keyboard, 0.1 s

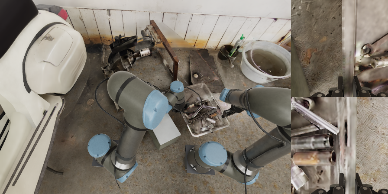R 576 1027 432, -25 96 -8, 92 26 30, 17. L 271 1027 466, 29 96 -5, 92 -26 30, 17. Camera 1202, 1 87 50, 100 -1 0

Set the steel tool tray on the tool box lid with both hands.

R> a4 r4 x17 L> a4 r4 s1 x17
